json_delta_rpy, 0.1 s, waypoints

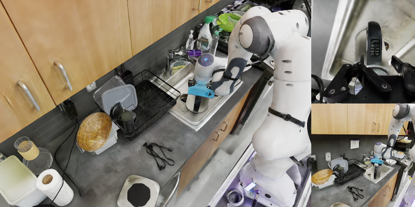R 473 -303 107, 14 -32 -94, 91 42 -1, 66. Camera 86 558 1052, 42 -50 -76, -76 -64 0

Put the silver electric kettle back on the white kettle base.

{"arm": {"position": {"x": 6.4, "y": -7.6, "z": -30.0}, "rotation": {"roll": 0.8, "pitch": -0.5, "yaw": -0.4}, "grip": 0.74}}
